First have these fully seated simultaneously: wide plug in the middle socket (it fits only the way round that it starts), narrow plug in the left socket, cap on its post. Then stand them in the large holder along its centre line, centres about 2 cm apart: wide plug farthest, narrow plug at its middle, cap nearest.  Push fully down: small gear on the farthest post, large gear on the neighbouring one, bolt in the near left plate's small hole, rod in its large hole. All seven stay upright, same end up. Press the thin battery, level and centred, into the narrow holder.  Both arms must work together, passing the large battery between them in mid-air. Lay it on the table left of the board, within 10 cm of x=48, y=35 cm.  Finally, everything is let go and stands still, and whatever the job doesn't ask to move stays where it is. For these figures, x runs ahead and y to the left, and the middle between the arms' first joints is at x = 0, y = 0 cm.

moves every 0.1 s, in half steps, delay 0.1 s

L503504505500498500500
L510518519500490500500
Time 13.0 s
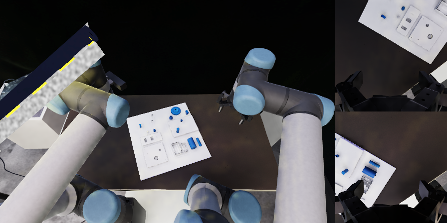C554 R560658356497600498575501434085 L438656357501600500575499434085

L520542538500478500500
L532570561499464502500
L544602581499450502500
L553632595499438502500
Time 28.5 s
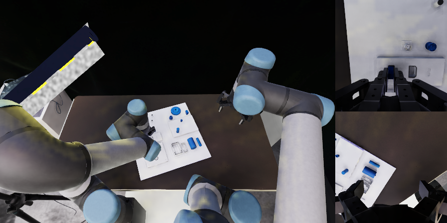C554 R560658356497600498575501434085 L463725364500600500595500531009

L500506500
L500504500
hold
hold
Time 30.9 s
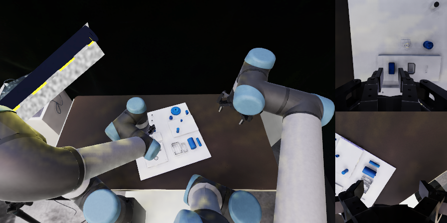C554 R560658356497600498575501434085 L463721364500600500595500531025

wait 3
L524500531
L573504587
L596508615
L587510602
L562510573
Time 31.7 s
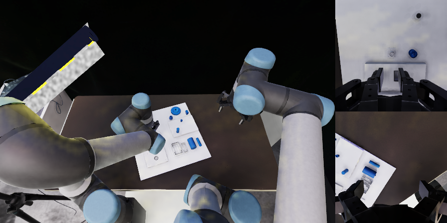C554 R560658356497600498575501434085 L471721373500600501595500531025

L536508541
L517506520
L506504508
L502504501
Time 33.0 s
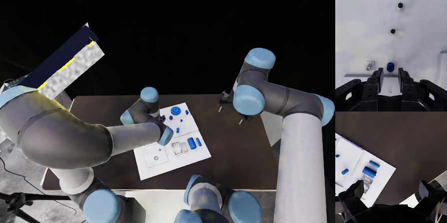C554 R560658356497600498575501434085 L476722379500600500595500531025

hold
L499510502
L500530503
L499542504
L497538503
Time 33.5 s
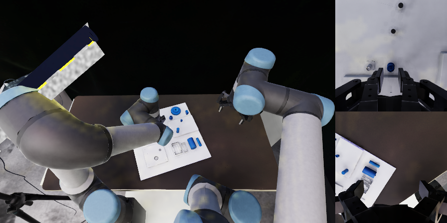C554 R560658356497600498575501434085 L476724379500600500595500531025

L499530502
L499518502
L499512502
L499508502
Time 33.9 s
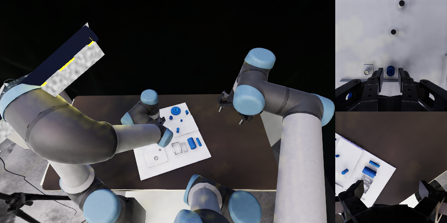C554 R560658356497600498575501434085 L476726379500600500595500531025

L500506500
L500504500
hold
hold
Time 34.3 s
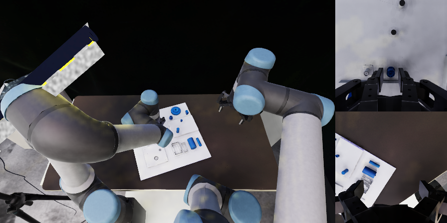C554 R560658356497600498575501434085 L476727379500600500595500531025

hold
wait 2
L500498500500500500476
L500498500500500500476
L500498500500500500476
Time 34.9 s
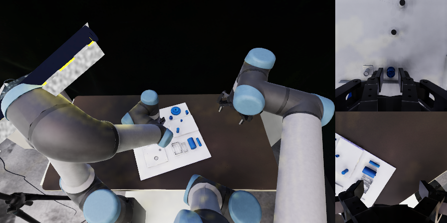C554 R560658356497600498575501434085 L475727379500600500595500531025

hold
L500498500500500500484
L500498500500500500488
L502474501500500500488
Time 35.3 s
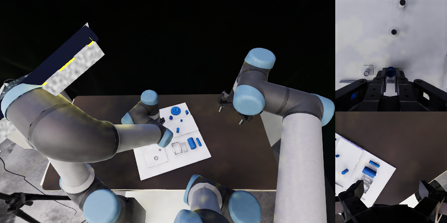C554 R560658356497600498575501434085 L475727379500600500595500531012

L502450501500500500488
L502450501
L502460501
L502474501
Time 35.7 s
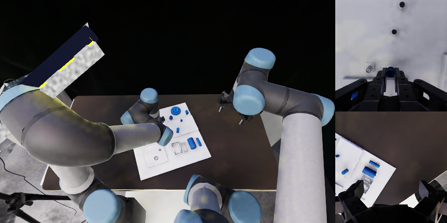C554 R560658356497600498575501434085 L475723379499600500595501531012

L502486501
L502492501
L503494503
L503496503
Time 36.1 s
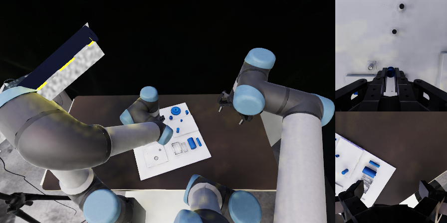C554 R560658356497600498575501434085 L475721379499600500595501531012

hold
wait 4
L480500493
L445500482
L426500477
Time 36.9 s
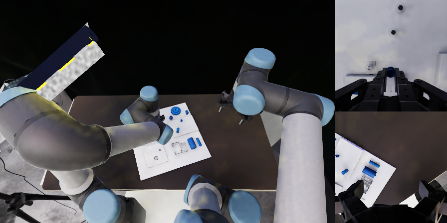C554 R560658356497600498575501434085 L475721379500600500595500531012

L433500477
L450502484
L469502490
L484502494
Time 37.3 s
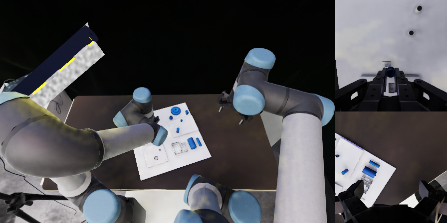C554 R560658356497600498575501434085 L468721377500600500595500531012

L490502497
L493502496
L495502496
hold
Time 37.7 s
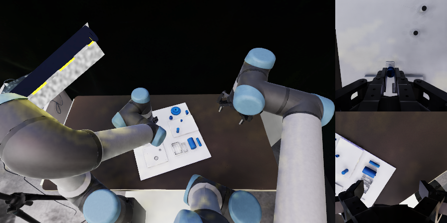C554 R560658356497600498575501434085 L466721376500600500595500531012

hold
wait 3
L502504501
L502510501
L502510501
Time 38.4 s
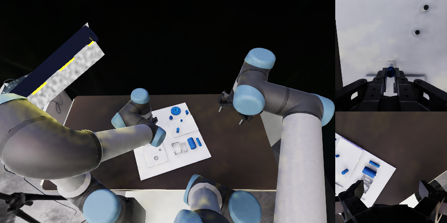C554 R560658356497600498575501434085 L466721376500600500595500531012

L500510500
L500510500
L500508500
L500506500
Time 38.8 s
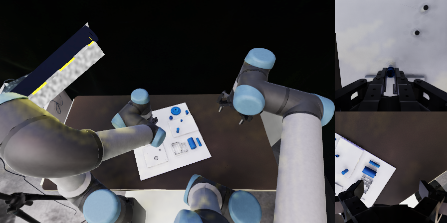C554 R560658356497600498575501434085 L466722376500600500595500531012

L500506500
hold
L498502499
L500502500
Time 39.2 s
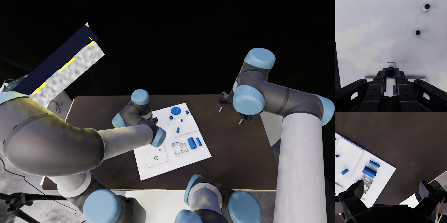C554 R560658356497600498575501434085 L466723376500600500595500531012

hold
L500502500
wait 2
L500502500
hold
L500502500
L500502500
L500504500
hold
L500504500
L500504500
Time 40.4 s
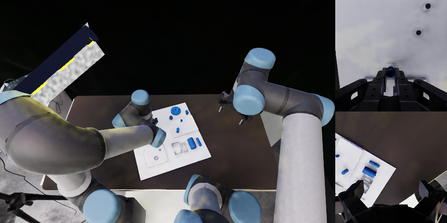C554 R560658356497600498575501434085 L466724376500600500595500531012

L500504500
hold
L500504500
hold
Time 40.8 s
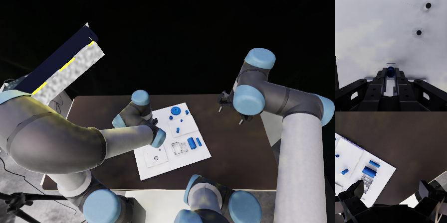C554 R560658356497600498575501434085 L466724376500600500595500531012

L500504500
hold
hold
L500500500500500500514
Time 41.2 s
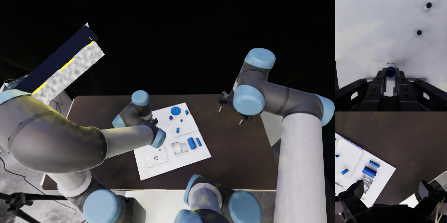C554 R560658356497600498575501434085 L466725376500600500595500531012

L500500500500500500507
L500500500500500500507
L500500500500500500507
L500492500500500500506
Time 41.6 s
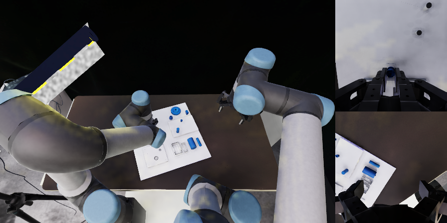C554 R560658356497600498575501434085 L466725376500600500595500531022

L500484500
L500478500
L500470500
L502466501
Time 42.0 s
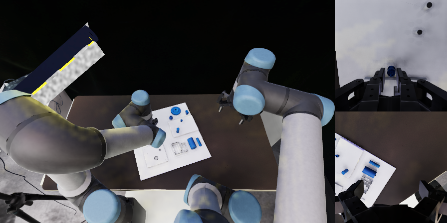C554 R560658356497600498575501434085 L466724376499600500595501531019

L502466501
L503472503
L503480503
L503486503
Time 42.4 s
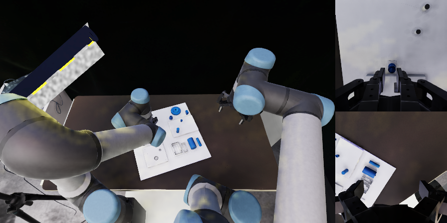C554 R560658356497600498575501434085 L466721375499600500595501531019

L503490503
L503492503
L503492503
L503494503
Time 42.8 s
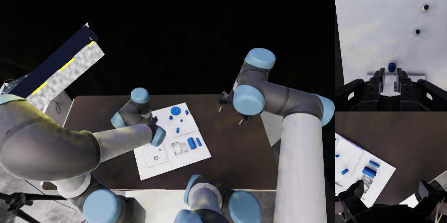C554 R560658356497600498575501434085 L466720376499600500595501531019

L503494503
hold
hold
hold
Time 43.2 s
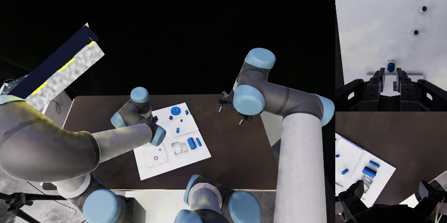C554 R560658356497600498575501434085 L466719376500600500595500531019

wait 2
L511500509
L543496536
L591494572
L647492608
L697496635
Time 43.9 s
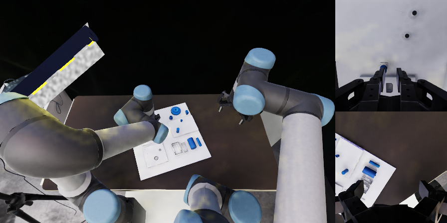C554 R560658356497600498575501434085 L471718380500600500595500531019

L667500612
L693506616
L707516612
L719524609
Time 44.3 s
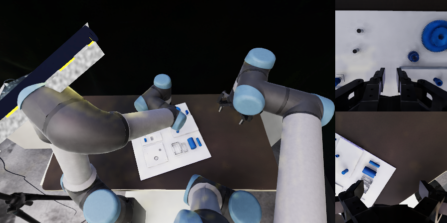C554 R560658356497600498575501434085 L496717396500600501595500531019

L711528597
L671528573
L616524545
L567518525
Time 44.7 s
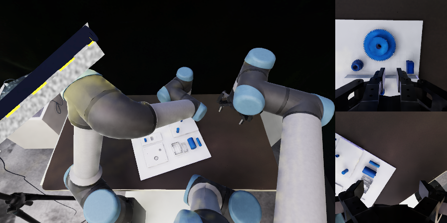C554 R560658356497600498575501434085 L517719407500600501595500531019

L535514511
L515510504
L506508502
L500506500
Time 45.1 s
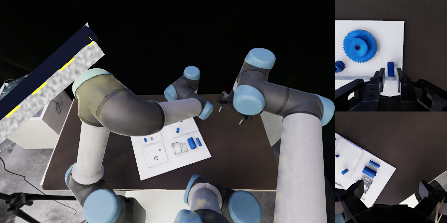C554 R560658356497600498575501434085 L524721409500600500595500531019

L498504499
L498502499
hold
hold
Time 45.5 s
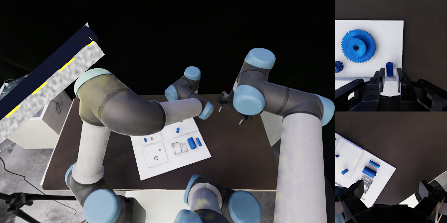C554 R560658356497600498575501434085 L524721409500600500595500531019

hold
L497508500500498500500
L496526502500492500500
L496534502500490500500
L496532502500490500500
L497524503500494500500
L497514503
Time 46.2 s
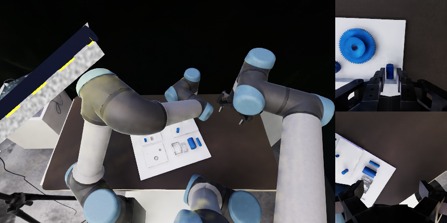C554 R560658356497600498575501434085 L524725409499600500594500534019

L497508503
L496504502
L496502502
L496502502
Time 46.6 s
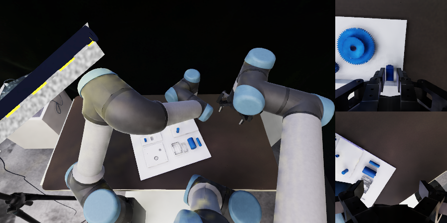C554 R560658356497600498575501434085 L524725409499600500594500535019

hold
hold
hold
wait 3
L501500498500500500481
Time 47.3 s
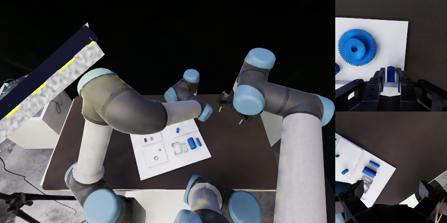C554 R560658356497600498575501434085 L523726409500600500594500535019

L501500498500500500481
L501500498500500500481
hold
L503498500500500500488
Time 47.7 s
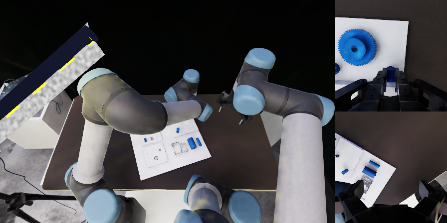C554 R560658356497600498575501434085 L523726409500600500594500535012

L503498500500500500489
L503484500500500500489
L502470501
L502470501
L502472501
L502478501
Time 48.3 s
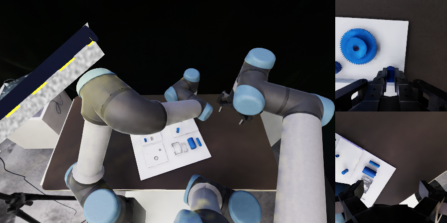C554 R560658356497600498575501434085 L523724409499600500594501535011

L502484501
L503488503
L503490503
L503490503
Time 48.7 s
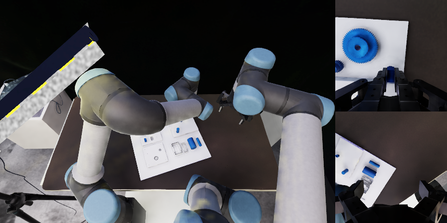C554 R560658356497600498575501434085 L523723409499600500594501535011

L503492503
L502496501
hold
hold
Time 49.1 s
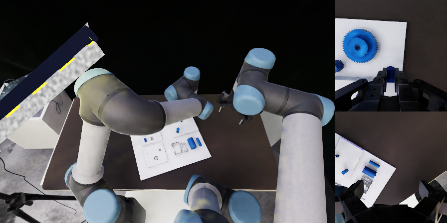C554 R560658356497600498575501434085 L524722409500600500594500535011

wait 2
L492500494
L471496478
L436492454
L397486426500502500490
L359486397500504500490
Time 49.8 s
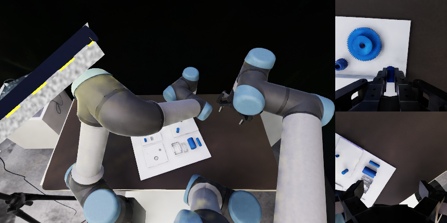C554 R560658356497600498575501434085 L521721407500600500594500535011

L327488370
L305494349500506500490
L296502336
L341504372
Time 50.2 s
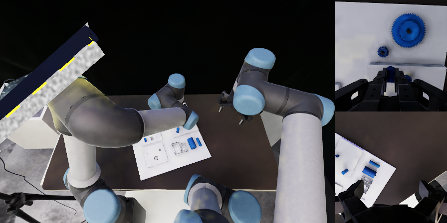C554 R560658356497600498575501434085 L499719391500600500594500533011

L347512371500504500490
L359516379
L370520385
L394518405
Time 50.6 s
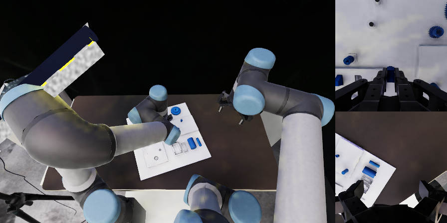C554 R560658356497600498575501434085 L484720377500600500595500532011

L425516434
L455510460
L474508478
L486504488
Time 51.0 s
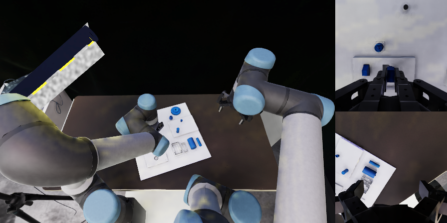C554 R560658356497600498575501434085 L474721368500600500595500531011

L491504495
L494502498
L496502499
L496502499
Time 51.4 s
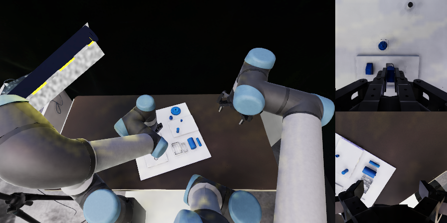C554 R560658356497600498575501434085 L472722367500600500595500531011

hold
hold
hold
hold
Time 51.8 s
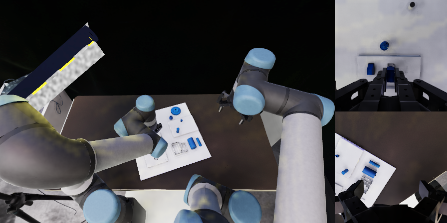C554 R560658356497600498575501434085 L472722367500600500595500531011

hold
L502504501
L503508500
L501508498
L501508498
L501508498
L501506498
